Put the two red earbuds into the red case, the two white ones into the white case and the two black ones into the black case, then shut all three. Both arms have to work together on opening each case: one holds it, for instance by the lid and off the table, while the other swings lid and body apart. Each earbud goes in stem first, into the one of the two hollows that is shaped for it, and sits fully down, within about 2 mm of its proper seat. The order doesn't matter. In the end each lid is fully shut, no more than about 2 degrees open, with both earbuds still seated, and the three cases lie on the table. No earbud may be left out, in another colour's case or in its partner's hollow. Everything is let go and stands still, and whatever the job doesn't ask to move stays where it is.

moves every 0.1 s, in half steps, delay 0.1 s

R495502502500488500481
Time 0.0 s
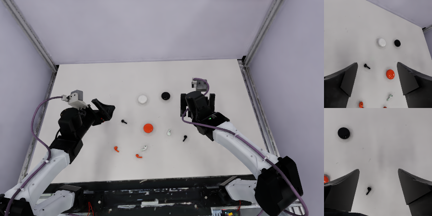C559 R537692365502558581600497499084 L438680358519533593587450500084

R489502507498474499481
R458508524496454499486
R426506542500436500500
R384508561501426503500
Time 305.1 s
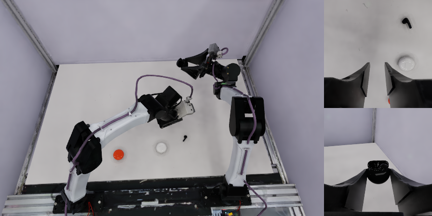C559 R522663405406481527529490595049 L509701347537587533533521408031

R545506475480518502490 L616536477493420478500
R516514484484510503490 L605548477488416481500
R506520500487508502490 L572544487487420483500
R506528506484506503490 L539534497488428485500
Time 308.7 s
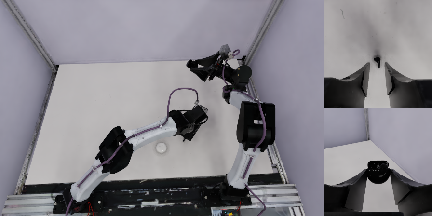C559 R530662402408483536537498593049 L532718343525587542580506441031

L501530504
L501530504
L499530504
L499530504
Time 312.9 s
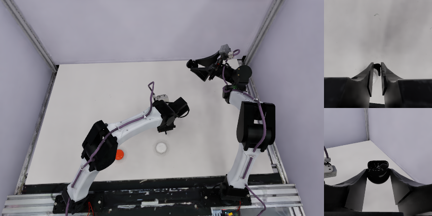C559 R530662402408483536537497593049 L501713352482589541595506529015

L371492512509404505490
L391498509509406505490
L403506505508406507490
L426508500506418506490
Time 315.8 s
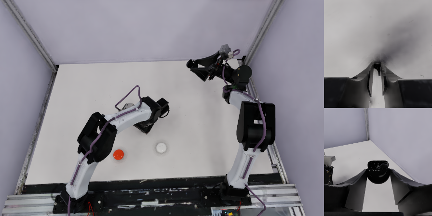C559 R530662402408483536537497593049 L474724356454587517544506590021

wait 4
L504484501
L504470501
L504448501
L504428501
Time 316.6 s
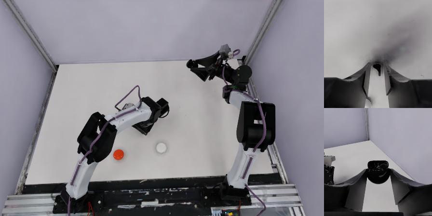C559 R530662402408483536537497593049 L474724356453587517544506590028

L505418504
L510418508
R486508478498498499490 L499434502506514494500
R475514455496494499490 L490450499509528493500
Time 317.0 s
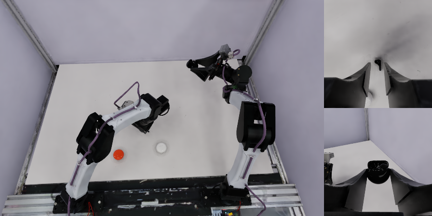C559 R530662402408483536537497593049 L474718356453587517544507589028

R462528419497492497490 L477462494513550492500
R448536387497492497490 L475468500522568486500
R438540368501490496490 L485472514527580482500
R435536365508490494490 L495472528533586480500
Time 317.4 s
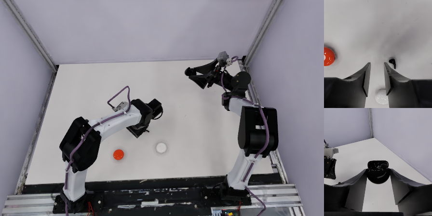C559 R527667391408485536535504593049 L467716349458587525563508578028

R439534371512492496490 L509470541536590476500
R443538377512496496490 L518474540536592476500
R445540377510498497490 L525474538534596476500
R445542379510500497490 L534470537533598473500
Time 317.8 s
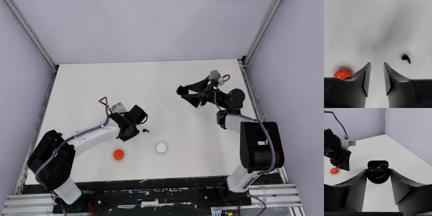C559 R517672370405487530530504595049 L461715346477586545588498548028

R446542380510500497490 L540466537533600473500
R448544380510500497490 L545462535533600471500
R451546384508500496490 L550460532535602472500
R453548384508500496490 L552460528535604472500
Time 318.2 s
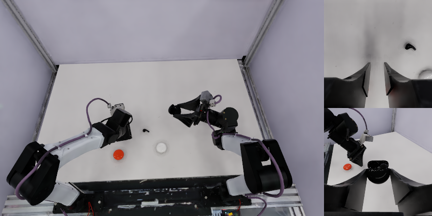C559 R508677350404488526526503596049 L459716344504584554599490509028

R460544401506500496490 L555458530538606471500
R468544421502500494490 L556456528538606471500
R485536459499502496490 L559454525538606469500
R496534482498504495490 L562454522538608471500
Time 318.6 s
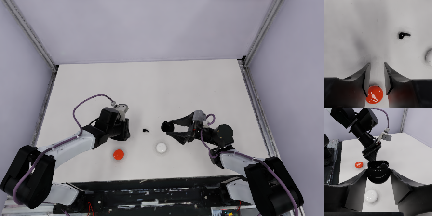C559 R501680334403488522522499598049 L459716344533579553593483468028

R502532494496506494490 L564460518538608471500
R502532494496504494490 L564466516535608472500
R501532492495502496490 L569458522536608470500
R499530489 L568452524536608468500
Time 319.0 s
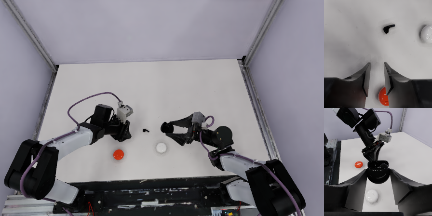C559 R501680334404488524524499597049 L461716342558572538569481430028

R499524491 L567454519535606468500
R498512495 L564462510530606468500
L565468501528604469500
L567468496523604470500
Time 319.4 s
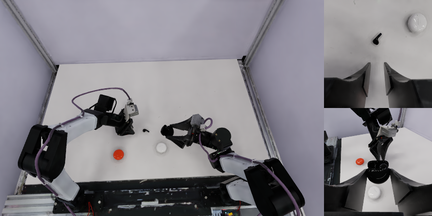C559 R501684333403491524524501597049 L466715346575564515530487405028

L568470492521602469500
R501496498 L570470488517600468500
L564472480512588470500
L560472472508576471500
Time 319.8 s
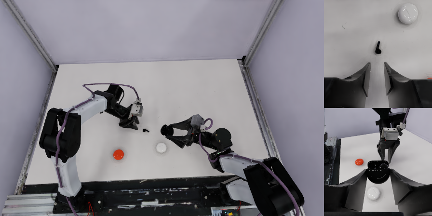C559 R501684333404490524525500597049 L470715351578561486484498401028

L545482467500550475500
L536492470496530475500
L529492476493514478500
L530486487493506478500
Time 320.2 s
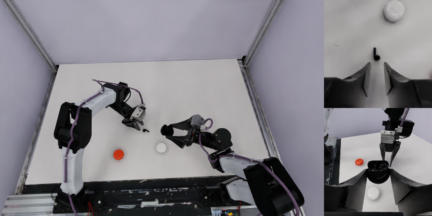C559 R501684333404490524525500597049 L471716349574559469459503409028

L531482490492504480500
L530482492492502480500
L532482492491500482500
L532482494491500482500
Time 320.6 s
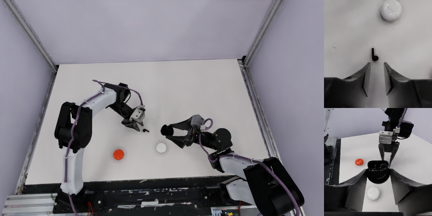C559 R501684333404490524525500597049 L471717348574559467457503410028

L531482496491498482500
L527482497494498485500
L521480501496498488500
L514484503499498491500
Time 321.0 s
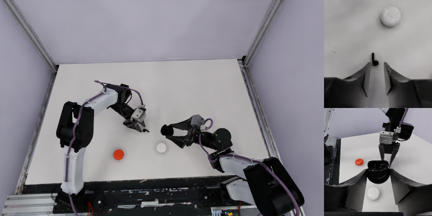C559 R501684333404490524525500597049 L473716347576555465457502410028

L507488505
hold
hold
hold
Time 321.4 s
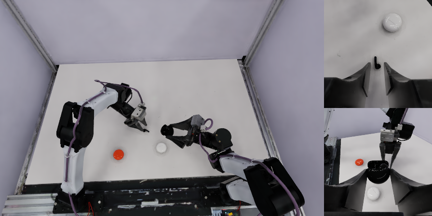C559 R501684333404490524525500597049 L475714347579551465458504409028

L496502501
L496502501
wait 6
L496516501501492503500
L495526502501486503500
L494528504501484503500
L499516515507488498500
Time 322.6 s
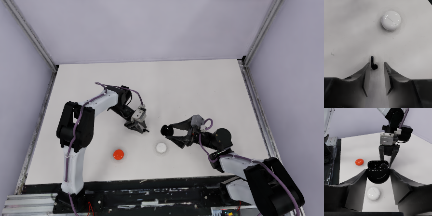C559 R501684333403490524524500597049 L475718345579551465460500408028

L503506522511492498500
L500510517509494499500
L498514512506496500500
L497514508
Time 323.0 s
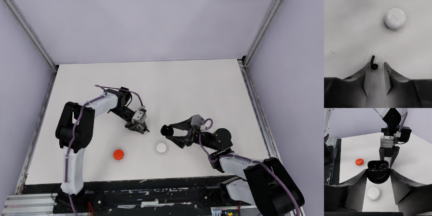C559 R501684333403490524524500597049 L475720346580551469463502407028

L497512509
L497516508
L496516505
L496514505
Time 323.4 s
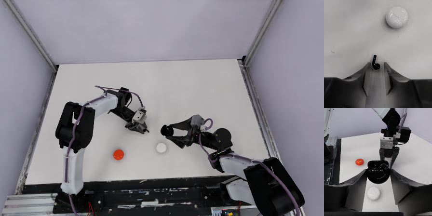C559 R501684333403490524524500597049 L476721347581551470463503407028

L496512505
L495512502
L495512502
L495512502
L497510503
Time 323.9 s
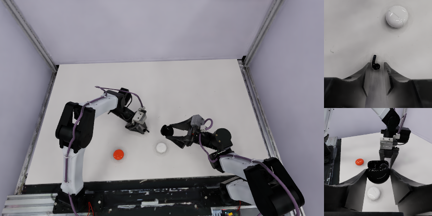C559 R501684333403490524524500597049 L475722347581551470463503407028

L496508505
L495506502
L496506501
L496506501
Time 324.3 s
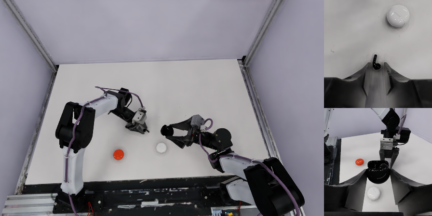C559 R501684333403490524524500597049 L476722347581551471464504407028

L496504499
hold
hold
hold
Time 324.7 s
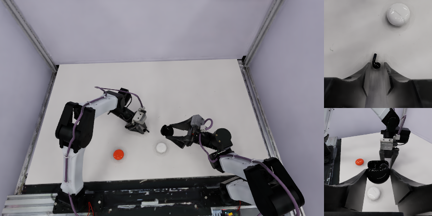C559 R501684333403490524524500597049 L475723347581551471464504407028

L500502500500500500473
L500500500500500500473
L500500500500500500482
L500500500500500500486
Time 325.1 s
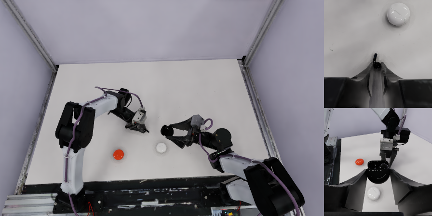C559 R501684333403490524524500597049 L475723347581552471464504407016

L500500500500500500486
L500500500500500500486
L500484500
L500468500
L502440501
L502412501
L506392500496492505490
L510378501492484510490
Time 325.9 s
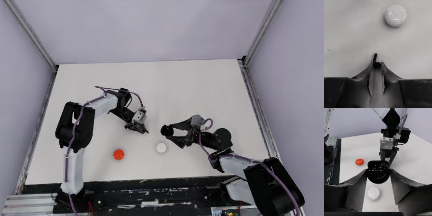C559 R501684333403490524524500597049 L475721346580552470464500407016

L517354489486474516490
L522338478479466523490
L529330466474464525490
L535326455473464524490
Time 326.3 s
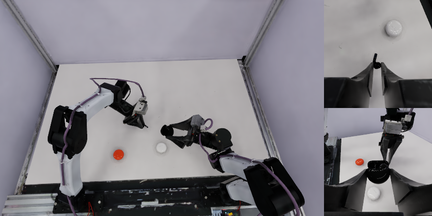C559 R501684333403490524524500597049 L476705347579556476477491403016

L535330449473464524490
L532338443470462526490
L533344435467460529490
L534346431467458529490
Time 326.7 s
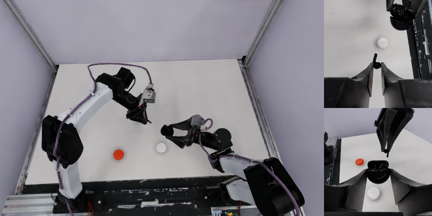C559 R501684333403490524524500597049 L483683342575563481495477403016

L538360426463452534490
L538378422460446537490
L531426435460448535490
L523476451461454533490
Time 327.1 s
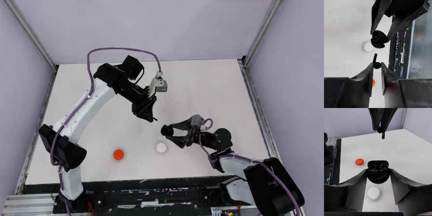C559 R501684333403490524524500597049 L491662335570570487518465408016

L517524470470466526490
L518542485481478517490
L520538490495490507490
L527528495
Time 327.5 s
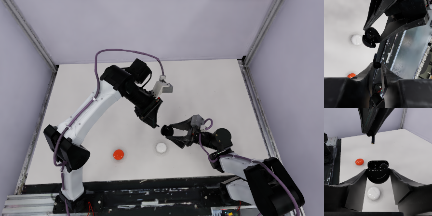C559 R501684333403490524524500597049 L493666331561578484539453421016

L527500501513500492490
L524482504516502491490
L518468502517502489490
L515466501517502489490
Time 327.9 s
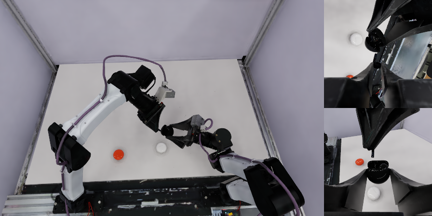C559 R501684333403490524524500597049 L495672330559579483542452423016

L515466499514502490490
L513466498514504490490
L510468495511504491490
L507472498511502493490
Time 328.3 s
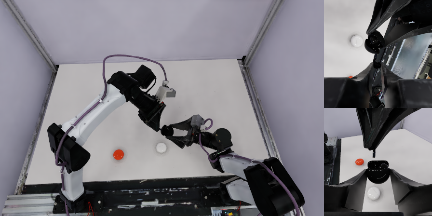C559 R501684333403490524524500597049 L496671330560578485541453422016

L504480501508502494490
L502490505
L502500505
L502502505
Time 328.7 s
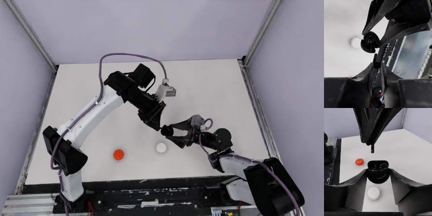C559 R501684333403490524524500597049 L496668330562577487539455419016

L501504504
L501504503
L501506503
L499506502
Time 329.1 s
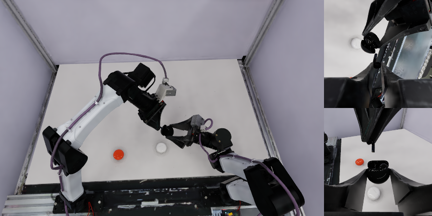C559 R501684333403490524524500597049 L497667330563577488539456419016

L499506502
L500508500
L500508500
L500508500
L500508500
L500508500
L500508500
L500506500
L500504500
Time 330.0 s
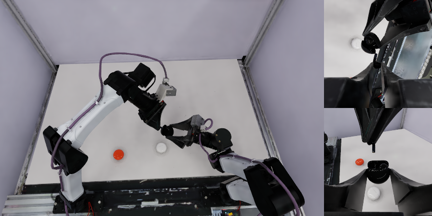C559 R501684333403490524524500597049 L497668330563577488538456419016

hold
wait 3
L501504498510506501490
L502506494522512503490
L505508493532518505490
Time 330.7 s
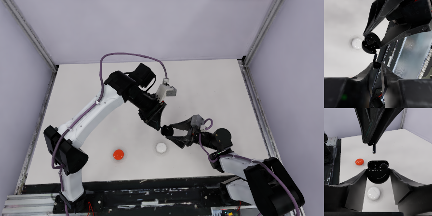C559 R501684333403490524524500597049 L497668330562578488538457418016

L506508489541522504490
L503496491546522501490
L501486496549522498490
L502480501552522497490
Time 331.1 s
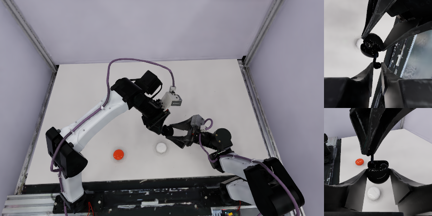C559 R501684333403490524524500597049 L498674327557582492530470409016

L503482503552522497490
L502486505539516499490
L502484507527508497490
L501482511518502496490
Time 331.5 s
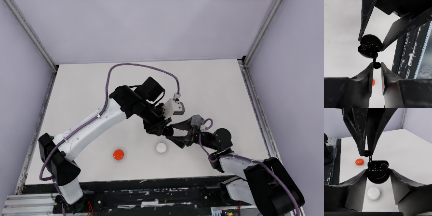C559 R501684333403490524524500597049 L499674325556583501520488403016

L497482508512500496490
L495482502510500497490
L496482499508500496490
L497484497506500496490
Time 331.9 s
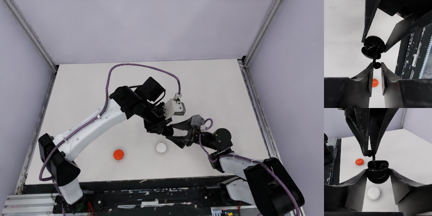C559 R501684333403490524524500597049 L499674326556583504519492402016

L499486497
L501492498
hold
L503506499
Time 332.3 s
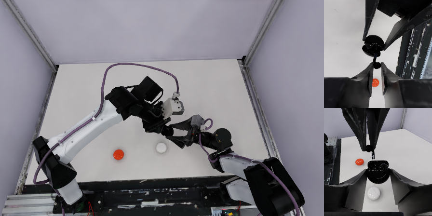C559 R501684333403490524524500597049 L498672326558581507519494402016

L503506499
L501506498
L500506500
L500506500
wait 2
